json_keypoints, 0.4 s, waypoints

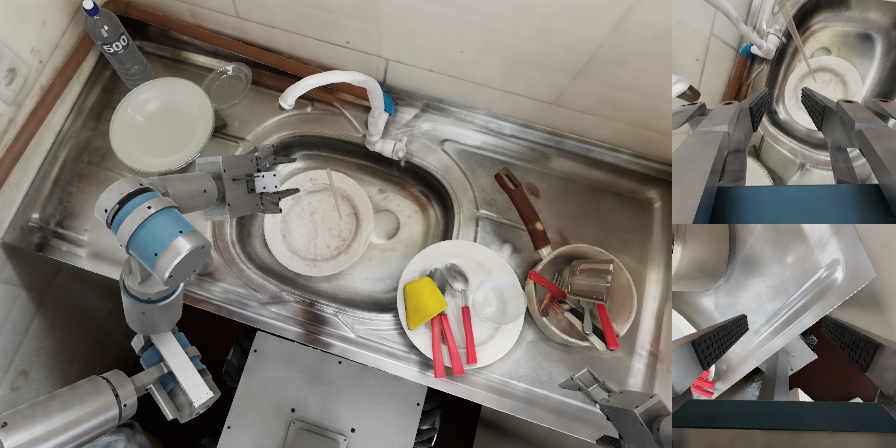R 339 -403 60, 1 0 -100, -68 -73 -1, 93. L 559 178 162, 50 -24 -84, -84 -36 -40, 43. Camera 307 18 912, 25 8 -96, 30 -96 0
{"right": {"points": [338.3, -403.4, 180.5, 377.6, -362.0, 60.9, 300.9, -444.2, 60.1]}, "left": {"points": [499.0, 206.4, 262.0, 531.9, 166.6, 149.1, 585.1, 189.6, 174.2]}}

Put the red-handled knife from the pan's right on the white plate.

{"right": {"points": [339.2, -405.4, 181.5, 378.6, -363.9, 61.9, 301.9, -446.2, 61.0]}, "left": {"points": [584.5, 291.8, 354.8, 601.4, 211.5, 260.6, 658.5, 251.5, 262.5]}}
